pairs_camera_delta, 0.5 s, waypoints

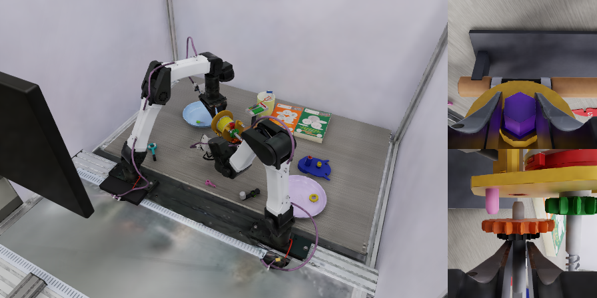R 54 -9 1335, 13 -43 90, 35 -82 -44, 12. L -28 -133 1412, 0 73 69, 83 -38 40, 24. Camera 1006, 0 -73 -69

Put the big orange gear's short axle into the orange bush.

R: position x=-1 y=-3 z=+2 rotation rx=+0.0 ry=+0.0 rz=+0.1 grip=-12 | L: position x=+0 y=+1 z=+0 rotation rx=+0.1 ry=+0.3 rz=-0.4 grip=-24
